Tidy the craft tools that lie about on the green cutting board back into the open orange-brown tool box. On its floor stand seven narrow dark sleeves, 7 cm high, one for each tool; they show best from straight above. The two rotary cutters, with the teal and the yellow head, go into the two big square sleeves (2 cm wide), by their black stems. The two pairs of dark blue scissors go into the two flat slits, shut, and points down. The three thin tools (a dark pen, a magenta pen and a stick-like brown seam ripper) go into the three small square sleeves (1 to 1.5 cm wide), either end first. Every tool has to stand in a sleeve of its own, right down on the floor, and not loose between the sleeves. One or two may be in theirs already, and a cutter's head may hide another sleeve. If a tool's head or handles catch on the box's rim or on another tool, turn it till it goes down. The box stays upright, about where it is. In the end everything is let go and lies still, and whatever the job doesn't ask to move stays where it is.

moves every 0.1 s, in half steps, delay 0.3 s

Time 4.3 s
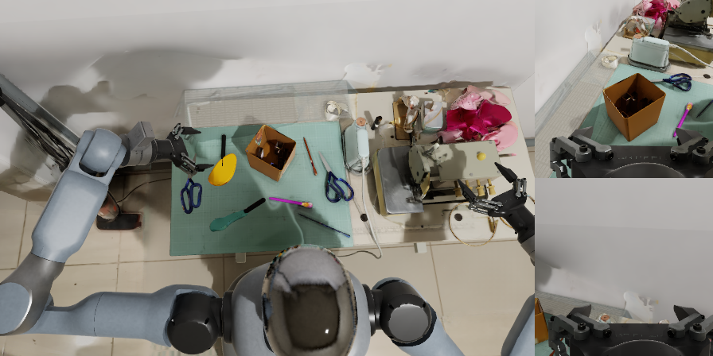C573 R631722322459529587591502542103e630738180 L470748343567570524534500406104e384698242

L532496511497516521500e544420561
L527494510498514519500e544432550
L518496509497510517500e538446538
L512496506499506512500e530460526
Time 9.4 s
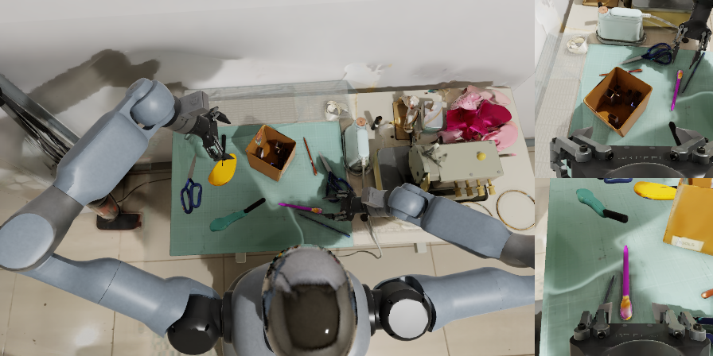C573 R549807315434574512518500598040e659703260 L483747347550586507514500401104e398671266

R477530498
R492514497497500499465
R499504498498500501465
R500500500500500500476
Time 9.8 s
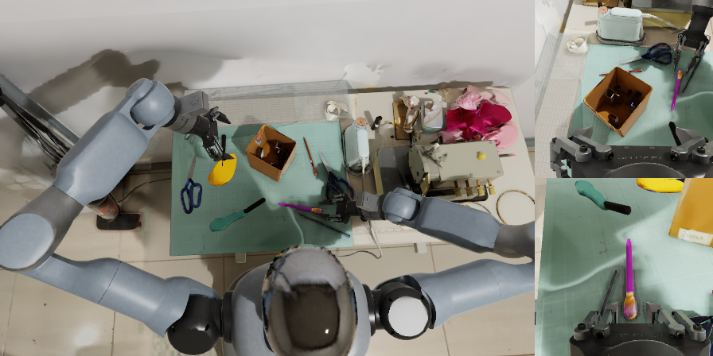C573 R545814314434574512518500598036e658703267 L483747347550586507514500401104e398671266

R500500500500500500493
R499500498500500500493
R499500498500500500493
R499490498
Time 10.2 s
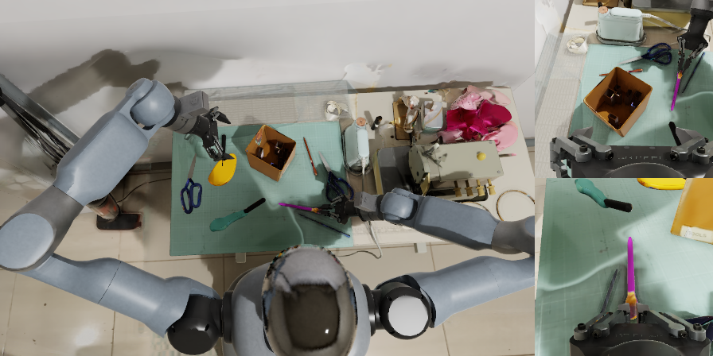C573 R545814314434574512518500598009e657703268 L483747347550586507514500401104e398671266

R499480498
R497456499
R496438500
R495456503
R494482501
R497498499
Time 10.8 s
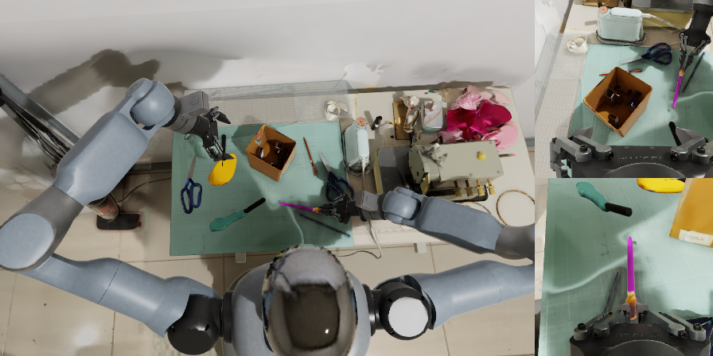C573 R546807314435575512518501598009e658703264 L483747347550586507514500401104e398671266

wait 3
R494492505504494498493e496494511
R479472525518480496493e490482531
R463444553538462491493e480464556
R446414572557444484493e467440575
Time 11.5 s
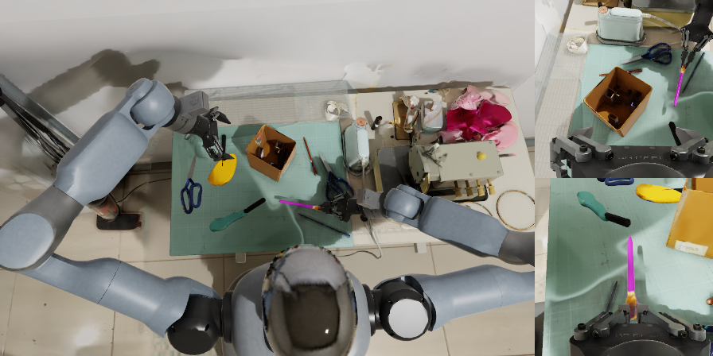C573 R545805314434575512517499599009e658701263 L483747347550586507514500401104e398671266

R435390584570430476493e451412583
R427374581580420469493e434386580
R428364576587416459493e415362564
R434362567590414451493e402346540
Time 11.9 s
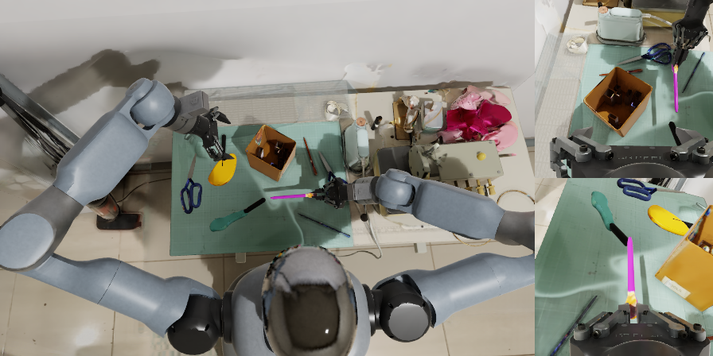C573 R536790327438577515478464591009e651689274 L483747347550586507514500401104e398671266

R441360559591416444493e390340510
R453368551586424438493e384344479
R461374543581434437493e384358455
R470384539574446441493e391380438
